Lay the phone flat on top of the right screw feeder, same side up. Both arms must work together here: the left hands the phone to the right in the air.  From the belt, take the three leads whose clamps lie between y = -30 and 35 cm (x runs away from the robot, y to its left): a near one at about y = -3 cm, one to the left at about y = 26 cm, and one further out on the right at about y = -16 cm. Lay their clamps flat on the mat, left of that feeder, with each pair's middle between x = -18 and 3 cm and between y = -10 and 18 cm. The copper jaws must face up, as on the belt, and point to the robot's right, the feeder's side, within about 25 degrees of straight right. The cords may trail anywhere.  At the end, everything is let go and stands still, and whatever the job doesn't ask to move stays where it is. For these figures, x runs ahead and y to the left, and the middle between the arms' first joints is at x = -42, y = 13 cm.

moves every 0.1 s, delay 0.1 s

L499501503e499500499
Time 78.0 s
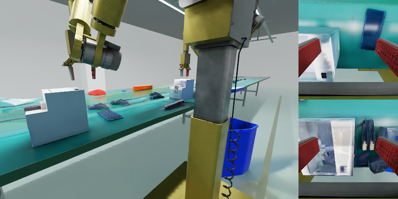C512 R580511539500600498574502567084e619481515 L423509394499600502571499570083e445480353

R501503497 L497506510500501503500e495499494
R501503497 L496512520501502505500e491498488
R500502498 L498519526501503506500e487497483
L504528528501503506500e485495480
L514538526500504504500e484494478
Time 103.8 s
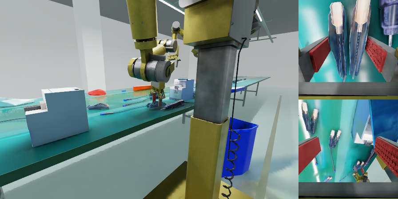C512 R551491545491596475580492441082e615445537 L511550449498598518554516417056e489494369

L500504500500500500514e507503497
L500501500500500500511e507502498
L501500500500500500510
hold
hold
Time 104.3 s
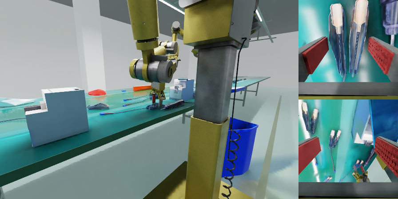C512 R551491545491596475580492441082e615445537 L511552449497598518553516417064e490495368

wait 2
L500486500
L500473500
L491462499499500499500
L480457495
L470459494498500500508
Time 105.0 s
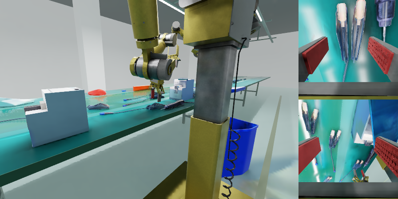C512 R551491545491596475580492441082e615445537 L508541447497599515553514417064e489492372

L465463492497500500508
L463463492497500499510
L462463492497500499507e466478513
L462463492497499500509e461475513
L459463491497500501507
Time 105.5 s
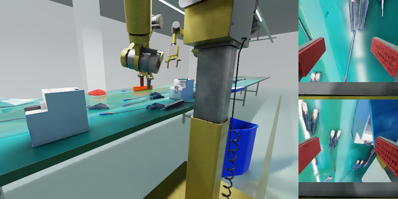C512 R551491545491596475580492441082e615445537 L490521442499600509553508416073e479483379

L465466493498500500508
L469469493498499499506e469475506
L482483496499500500505e476483502
L492494500
hold
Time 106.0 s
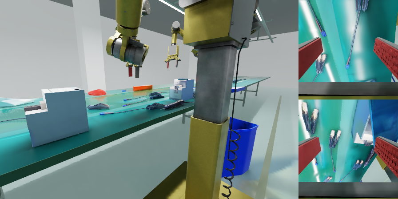C512 R551491545491596475580492441082e614446537 L475508439499600505554505416080e465473383

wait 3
R494509498501502498500e496502498
R479532493502508495500e486510491
R463559486503513492500e475519482
R453580479506516491500e467525474
R451590473509516491500e465528467
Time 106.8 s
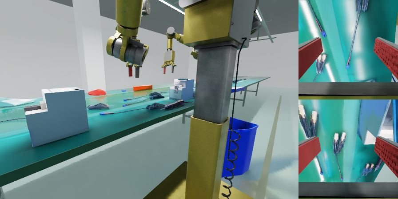C512 R540508542495598480569489428082e608451532 L475508439499600505554505416080e465473383

R454588470511514493500e465527463
R459576469512510497500e470524463
R467557472511505499500e478518469
R480534481507502500500e485510480
R492513492e494504491
